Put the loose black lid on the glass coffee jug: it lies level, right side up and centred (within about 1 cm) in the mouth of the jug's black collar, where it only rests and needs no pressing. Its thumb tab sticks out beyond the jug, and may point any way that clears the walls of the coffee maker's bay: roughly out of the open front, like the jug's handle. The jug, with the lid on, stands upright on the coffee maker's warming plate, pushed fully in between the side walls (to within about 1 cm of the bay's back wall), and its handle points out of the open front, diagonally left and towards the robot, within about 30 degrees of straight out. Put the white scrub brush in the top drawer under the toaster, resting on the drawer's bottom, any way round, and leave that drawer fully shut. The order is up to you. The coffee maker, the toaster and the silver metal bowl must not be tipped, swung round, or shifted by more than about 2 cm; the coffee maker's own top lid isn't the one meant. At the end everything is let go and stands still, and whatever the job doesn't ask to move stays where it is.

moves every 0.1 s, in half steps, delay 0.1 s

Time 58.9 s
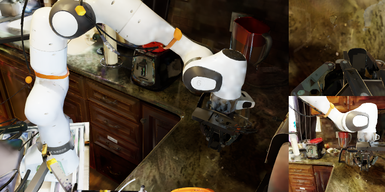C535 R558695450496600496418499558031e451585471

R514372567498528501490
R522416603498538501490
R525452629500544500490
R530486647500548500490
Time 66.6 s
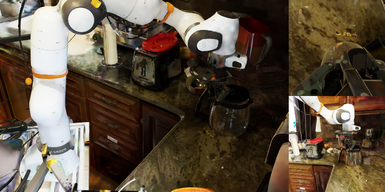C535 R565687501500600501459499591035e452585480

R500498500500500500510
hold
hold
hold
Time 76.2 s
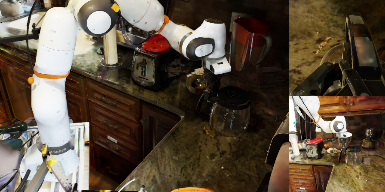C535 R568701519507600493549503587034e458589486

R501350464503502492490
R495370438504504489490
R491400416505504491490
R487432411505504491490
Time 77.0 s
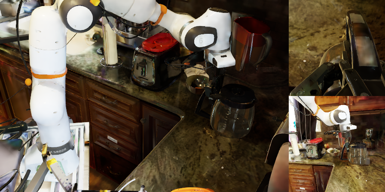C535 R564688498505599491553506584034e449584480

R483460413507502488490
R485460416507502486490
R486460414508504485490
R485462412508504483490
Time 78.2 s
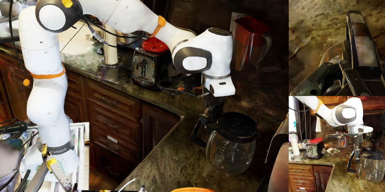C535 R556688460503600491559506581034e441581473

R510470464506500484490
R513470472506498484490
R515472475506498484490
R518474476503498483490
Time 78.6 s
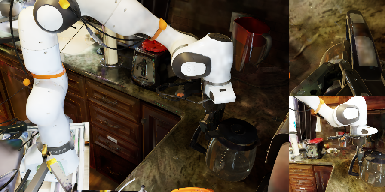C535 R555689454503600492559505581034e441581472

R518474476503500483490
R519476475504500485490
R519476475504500485490
R521476475504498485490
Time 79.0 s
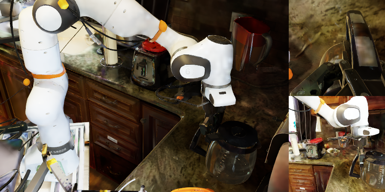C535 R554690452503600492559505580034e441581472

R523476478504498485490
R524476484504498485490
R524474489504500485490
R523472492502500486490
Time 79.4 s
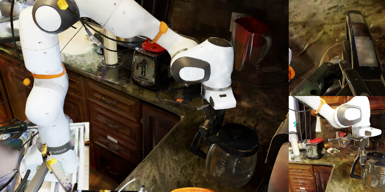C535 R554690450503600492559505581034e441581471

R523472493501500484490
R517474494502500486490
R507478497502500490490
R500482500
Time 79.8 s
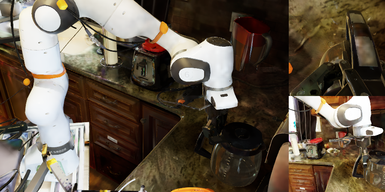C535 R557688449508599492559501581034e441581471

R495490503
R494498505
R494504505
R497506504
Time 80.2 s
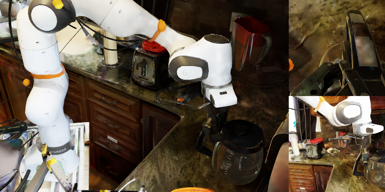C535 R557686448510599493559500581034e439580471

R500504504
R504502503
R504500503
hold
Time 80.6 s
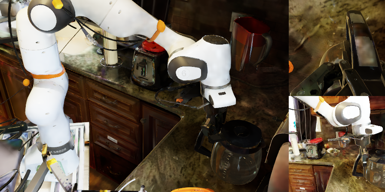C535 R557687449510599493559500581034e439580471

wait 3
R518510487
R531520477497500499490
R547520464
R563518455
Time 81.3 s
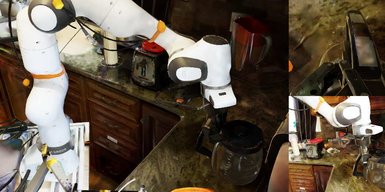C535 R558687448511599493559499581034e440581471

R572516451
R579516447
R579518447
R576520446
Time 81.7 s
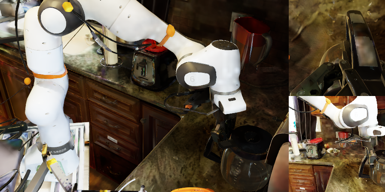C535 R565689443512599492559499581034e447583471

R573516448
R566514453
R556510460
R546508467
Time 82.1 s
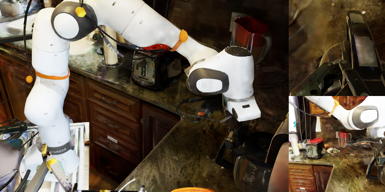C535 R574690437513599492559499581034e455587469

R539508471501500506490
R532506474503500505490
R527508476503498505490
R525508477501498506490
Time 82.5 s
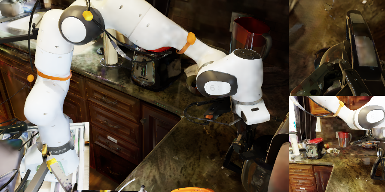C535 R579690434514599491559499581034e459589469

R519508480501498506490
R517512483502500508490
R517516485501500506490
R514516487503500505490
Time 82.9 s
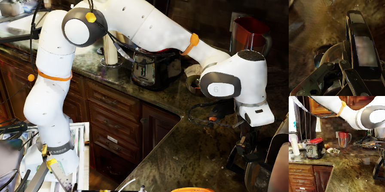C535 R581690432513599491559499581034e461590468

R510514489503500505490
R509510491503498505490
R509508491
R507506492
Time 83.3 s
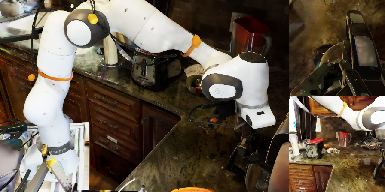C535 R582691431513599491559499581034e463591468

R507506492
R506508495
R505506496
R502506499
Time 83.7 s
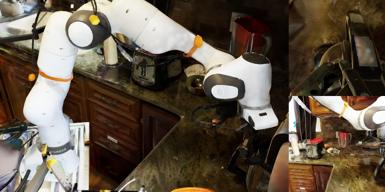C535 R582691430512599492559500581034e464592468

R499506503
R497506504
R496506502
R496508502
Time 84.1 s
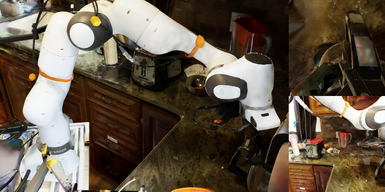C535 R583691430511599492558500581034e465593467

R496506502
R496506502
R496506502
R496506502
R496506502
R496506502
R496506502
R496506502
R496506500
R496506500
R496506500
R496506500
R496506500500502500514
R496506500500502500510
R496506500500502500510
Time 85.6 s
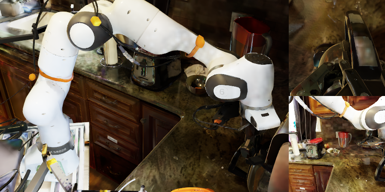C535 R583692430511599492558500581037e465593467

hold
R500500500500500500500
R500500500
R502496499
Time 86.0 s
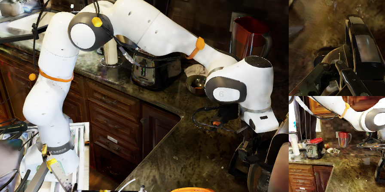C535 R582694431510599493559500581044e465593467

R502492499
R503490496
R503490496
R505484497
R505480497497500495500
R507474497497500493500
R507470497494500492500
R509464496493500490500
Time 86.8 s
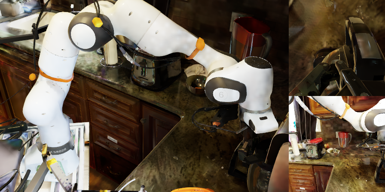C535 R582695431509599493559500581044e465593467

R509460496492500488500
R506462495493500490500
R501468497494500492500
R498472496493500494500
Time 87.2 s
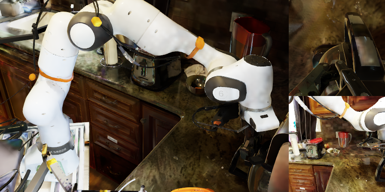C535 R583693431512599493558499581044e465593467

R496476497493500494500
R496478497493500494500
R496478497493500494500
R496480500494502496500
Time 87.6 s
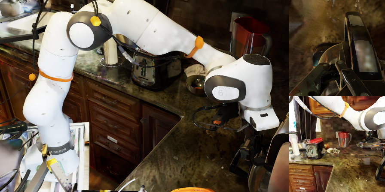C535 R583691430513599491558499582044e464592467

R496484502
R497490504
hold
hold
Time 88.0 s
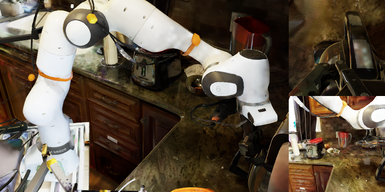C535 R583689431515598490559500581044e462591468

R502504495
R502504495
R504502494
R505502496
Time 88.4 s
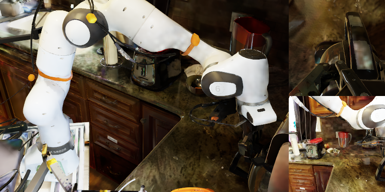C535 R582689430514598489559500581044e462591468

R504502498
R504502500
R504502500
R504502500
R504502498
R504502498
R505502497
R505502497
R505500497
R504498500
